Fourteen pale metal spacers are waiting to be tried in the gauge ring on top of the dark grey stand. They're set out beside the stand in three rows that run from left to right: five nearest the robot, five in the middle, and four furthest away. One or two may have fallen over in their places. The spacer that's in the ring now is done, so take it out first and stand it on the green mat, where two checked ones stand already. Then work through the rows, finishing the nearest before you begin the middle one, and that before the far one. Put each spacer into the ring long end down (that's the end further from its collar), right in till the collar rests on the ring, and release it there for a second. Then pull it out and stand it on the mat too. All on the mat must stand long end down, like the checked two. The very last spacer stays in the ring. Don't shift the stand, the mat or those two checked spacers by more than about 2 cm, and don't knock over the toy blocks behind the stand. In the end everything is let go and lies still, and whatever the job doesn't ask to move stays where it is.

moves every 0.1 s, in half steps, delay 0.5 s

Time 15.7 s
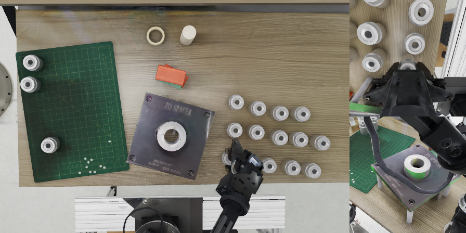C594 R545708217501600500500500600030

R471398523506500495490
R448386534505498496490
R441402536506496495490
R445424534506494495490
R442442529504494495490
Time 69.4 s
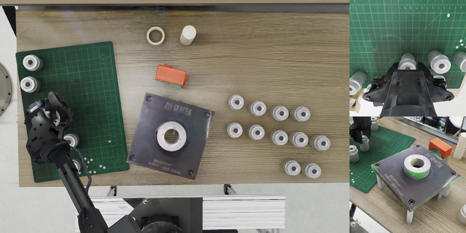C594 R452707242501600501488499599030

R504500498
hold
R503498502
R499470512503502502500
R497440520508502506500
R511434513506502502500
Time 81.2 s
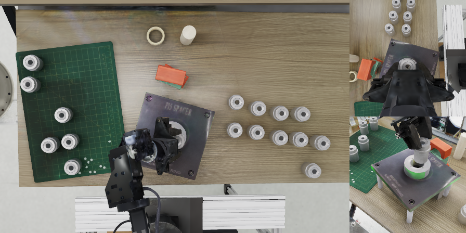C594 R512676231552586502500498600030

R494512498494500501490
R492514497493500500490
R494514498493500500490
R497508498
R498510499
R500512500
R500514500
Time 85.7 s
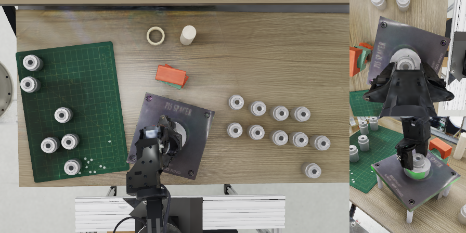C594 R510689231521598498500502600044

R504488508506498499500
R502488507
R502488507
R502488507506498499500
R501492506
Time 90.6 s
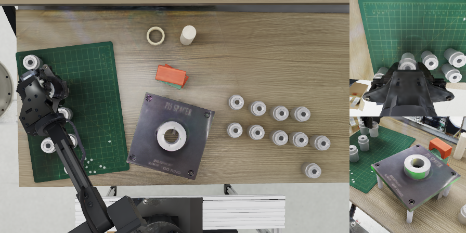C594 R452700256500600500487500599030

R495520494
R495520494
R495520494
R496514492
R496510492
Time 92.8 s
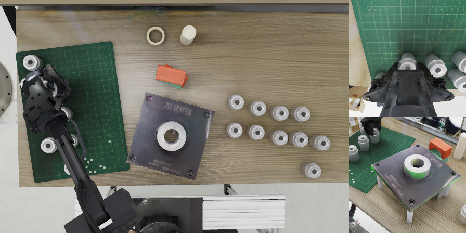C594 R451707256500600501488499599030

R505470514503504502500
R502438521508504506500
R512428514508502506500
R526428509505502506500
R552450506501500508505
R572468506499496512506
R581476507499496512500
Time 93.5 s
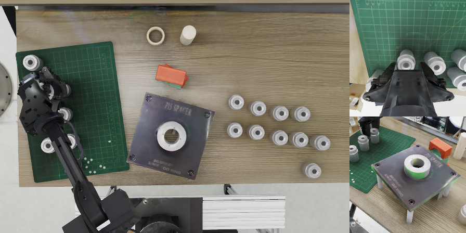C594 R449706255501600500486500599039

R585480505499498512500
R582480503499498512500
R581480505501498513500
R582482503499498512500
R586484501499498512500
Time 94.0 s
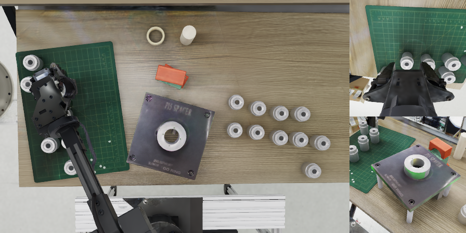C594 R458695256494600501483498599044

R584484500499498512500
R585484495496500512500
R585484493496498512500
R585484493497498510500
R584486494497498510500
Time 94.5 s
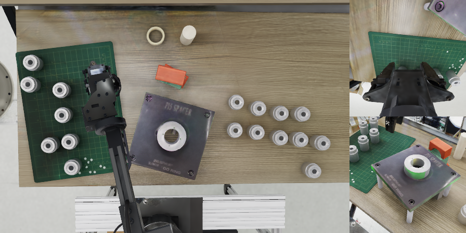C594 R476693256484599498477498597045

R583490491497498510500
R583494491497498510500
R583494491496498512500
R583494489496498512500
R583498491496498512500
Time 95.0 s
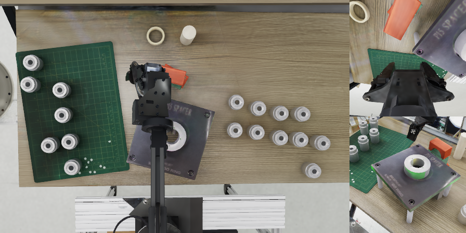C594 R494691255475597493472500596045

R583498489496498512500
R584498487496498512500
R582496486496498512500
R582500483497498510500
R583504481497496510500
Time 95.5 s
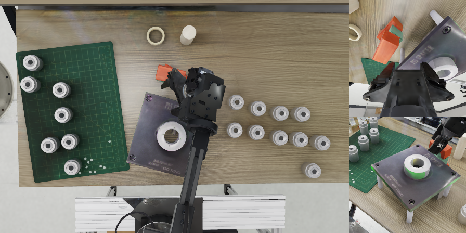C594 R512690251467593487466501594045

R581504480496496512500
R583506479497498508500
R583506474496500505500
R579506473496500505500
R578508471
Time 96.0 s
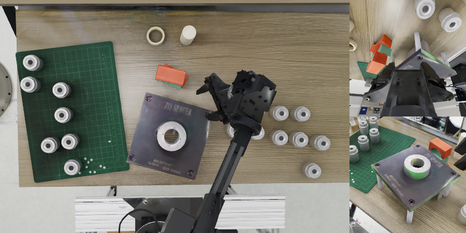C594 R530690248458589482461500592045

R578508468
R576506467
R576506464
R575506458
R573506457
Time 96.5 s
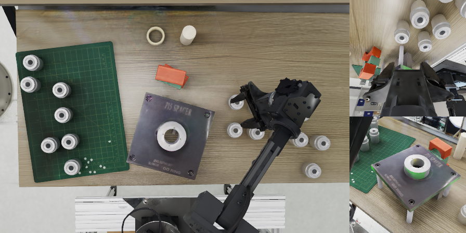C594 R547691244453586479458499591045

R570506455
R568508451
R567506450
R563506444
R560506438
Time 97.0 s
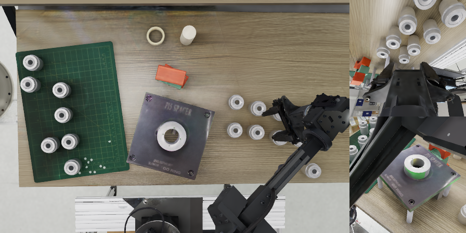C594 R564693237453586479458499591045

R556506437
R549508437
R539510440
R531508448
R526506457
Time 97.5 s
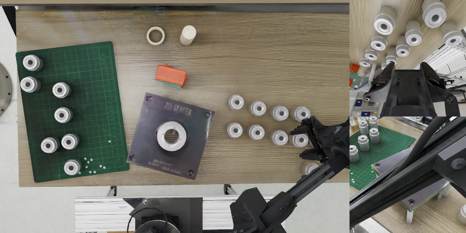C594 R579695226453586479458499591045

R518502471
R510510483
R508516489
R505516489
R507516490
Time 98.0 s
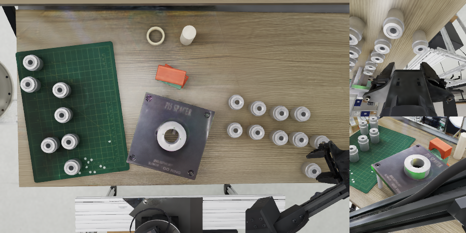C594 R588697214453585479458499591045

R507514490
R507516490
R504516491
R503512490
R504506491
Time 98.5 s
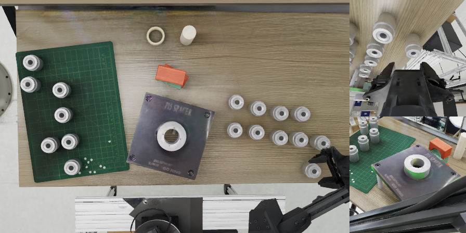C594 R590699212453585479459499591045

R503502492
R503502492
R504500495
R504500495
R504502495
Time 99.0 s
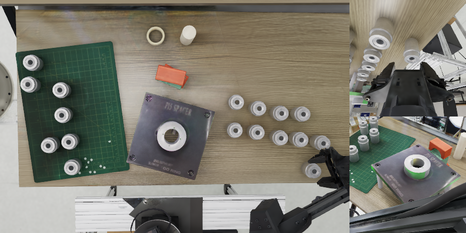C594 R591702211453586479459499591045

R502500497
hold
hold
hold
R499516494
R495532489
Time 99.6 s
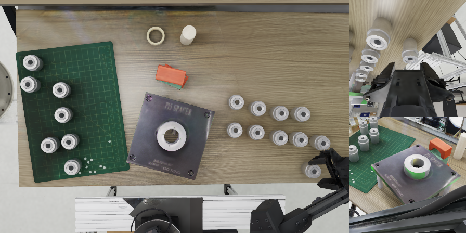C594 R591702210453586479459500591045

R495528489
R496514495
R498506499502500501460
R498504499500500503460
R500500500500500503468
R500500500500500500468
R497502500499500502468
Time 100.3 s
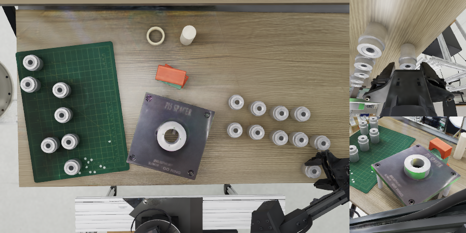C594 R591707209454586479459500591045

R502482504501500498490
R513458509504500491490
R507438515503500492490
R498420516
R486428539
R477442562503500492490
R467456572504502495490
R458462581504502498490
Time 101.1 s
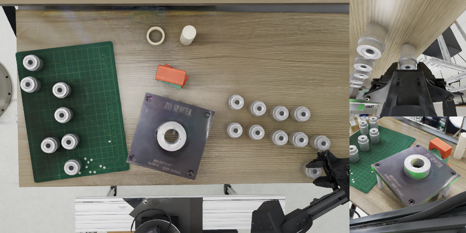C594 R591706209453586479458499591033

R453462577502504497490
R454462573502506497490
R449462569504506498490
R445464569504506498490
R440462562502506497490
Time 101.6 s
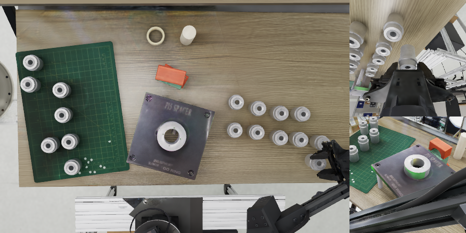C594 R588696217453586480461500592033

R438462558502506497490
R434464553504508498490
R430466548504508498490
R426464540504508498490
R422464535505508496490
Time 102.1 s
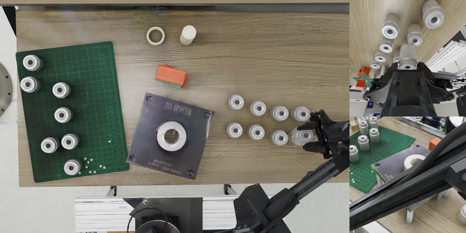C594 R579691232453587485469500595033

R420462528505508496490
R417460521507508498490
R417462511506506499490
R416462506504508498490
R418464500505510496490
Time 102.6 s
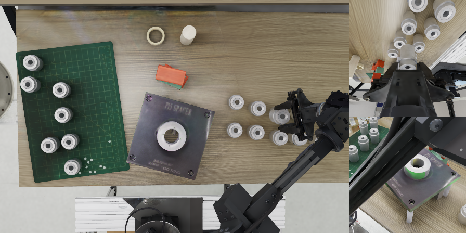C594 R564687242451586488477500597033

R419464495507508498490
R419462488506508499490
R422464485506508499490
R423466481506508499490
R424466479506508499490
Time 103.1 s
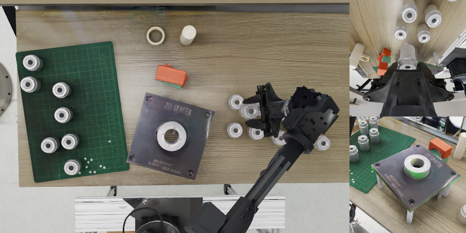C594 R547683244450586493486500599033

R423466473506508499490
R427468474507508498490
R450474483507506498490
R458478487506502499490
R460480483
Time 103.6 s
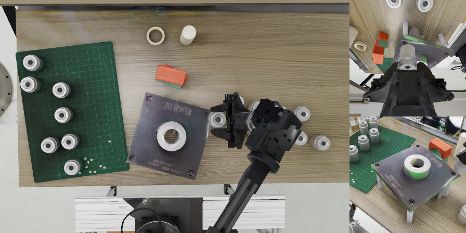C594 R530678240449586497494500600033

R460480483
R465482487
R475484494
R481494496
R482500497
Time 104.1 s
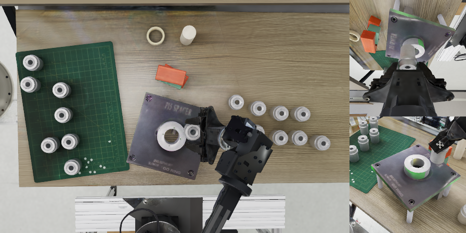C594 R518675235449586501500499600033

R484502495
R484502498
R484502498
R484500498
R488496499
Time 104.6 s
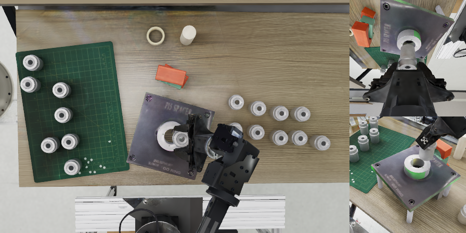C594 R513674232450586501500499600033

R490494500
R492492501
R492490501
R492490501
R492490501
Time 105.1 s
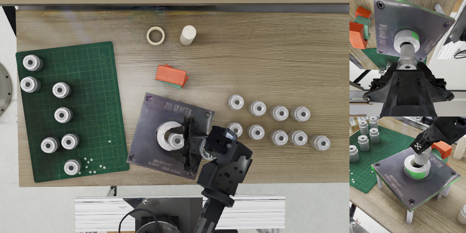C594 R512677231450586501500499600033

R493494502
R496498502
hold
hold
hold
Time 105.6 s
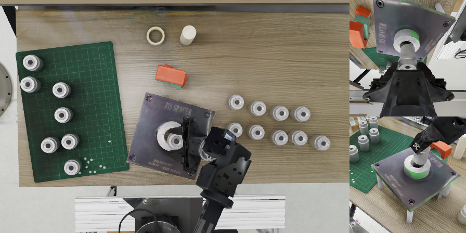C594 R511676231450586502500498600033

R500506500
R498512499496500499490
R497514498493500500490
R498516499492498501490
R501520498494500501490
R501520498
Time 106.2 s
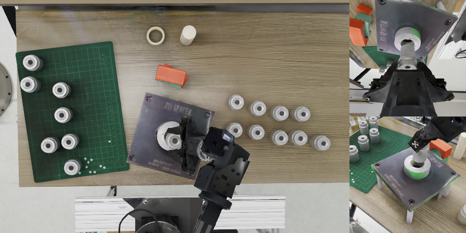C594 R511676231450586503500497600033

R501520498
R503520500
R501520498
R500518500
R501520498
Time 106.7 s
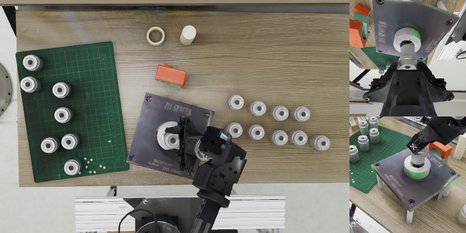C594 R510678231450586502500498600033

R501522498
R501520498
R500520497496498502490
R501520498
R501520498
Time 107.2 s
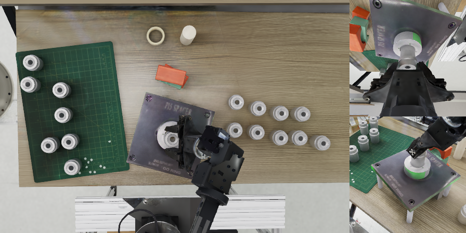C594 R510681232450587502502498600033

R500518497
R500520497
R500518500
R500514497
R500508497
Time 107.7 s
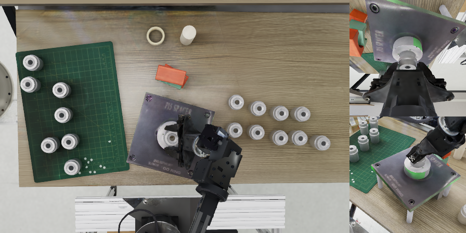C594 R510685232450586502502499600033

R501506498
R501506498
R501506498
R501504498
hold
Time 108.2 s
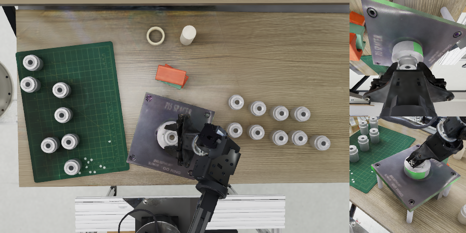C594 R510687232450586501502499600033

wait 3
R500500500499500502514
R499496502499500502512
R500496503499500502510
R500490503
R500492500499502487500
R503496500502502474500
R500496500504500468500
R500494503505500466500
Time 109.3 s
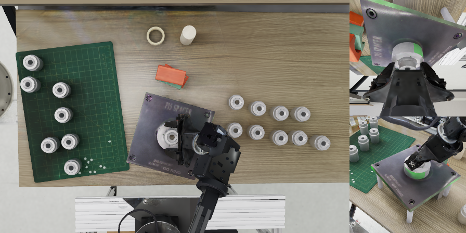C594 R510688232449586500501500600044

R500492503505500466500
R499492502505500466500
R497492500504500468500
R497492500505498469500
R499494502506498468500
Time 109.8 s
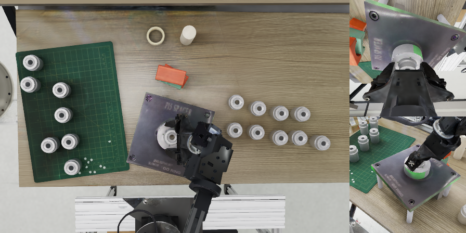C594 R510689232462592499500502600044

R499492502506500468500
R494492501506500482500
R494492501506500495500
R497492500
R499492502
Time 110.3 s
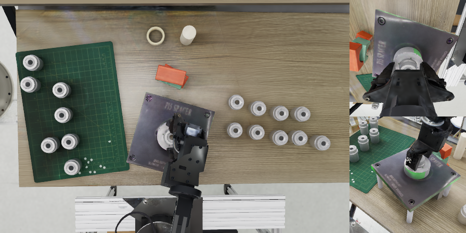C594 R511689232489599499500501600044

R500494500
R500494500
R500494500
hold
hold
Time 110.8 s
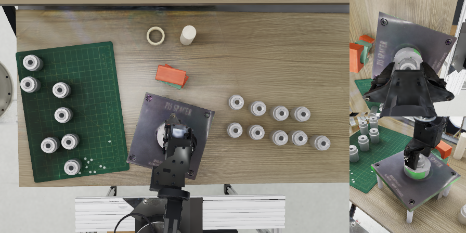C594 R511689232500600500499500600044

hold
hold
R500500500498500499460
R500500500498500499460
R499500502500500500471
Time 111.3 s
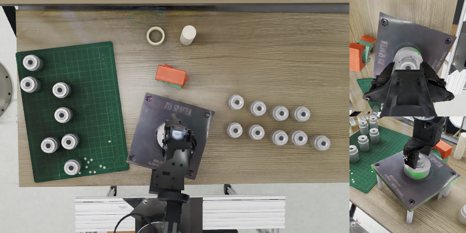C594 R511688232500600502500498600044

R500500500499500502472
R499500502500498500472
R499500502500500500472
R501480506504500501490
R502460511509502501490
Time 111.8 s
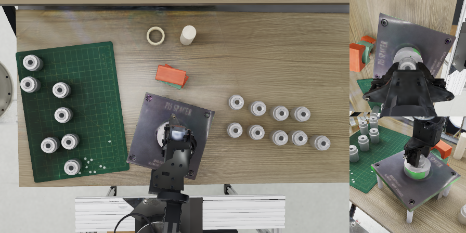C594 R511688232501600502501498600030

R501448508507502500490
R504434505
R492440501
R478448499
R456476493502496501490
R439500488502492501490
R429514482500490500490
R427520481500490500490
R429522482500488500490
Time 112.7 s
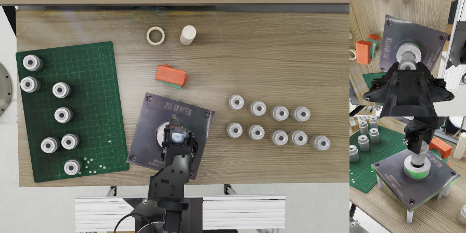C594 R510678232501600502502498600030

R429520482500488500490
R429522482500490500490
R430526484498490499490
R433532483498488499490
R435538484498488499490
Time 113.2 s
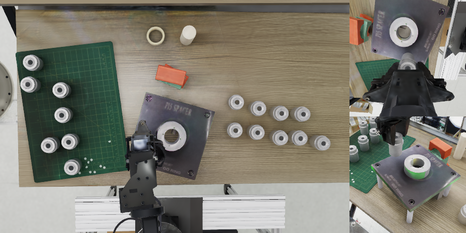C594 R496680229500600501499499600030

R436540483497490498490
R435540480496490499490
R445546484498490499490
R457550488498492499490
R473538490
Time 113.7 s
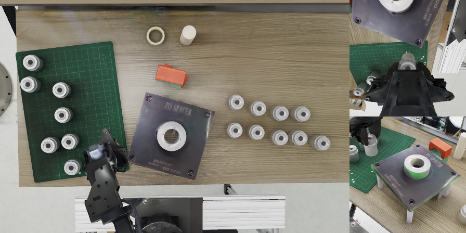C594 R479685225500600502493498600030

R488532493
R495532496
R497530500
R500526500
R500522500
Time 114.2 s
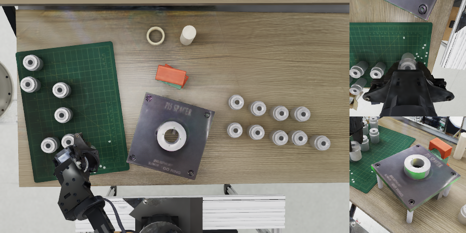C594 R466696222500600501487499599030

R500516500
R499514502
R499514502
R500516500
R500514500
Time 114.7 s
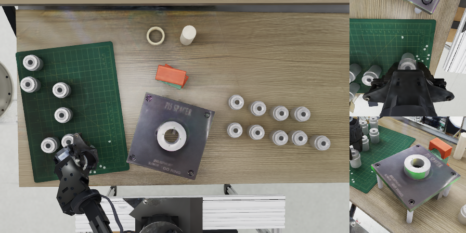C594 R465703222501600500486500599030

R500508500
hold
hold
hold
R499502502499502502514
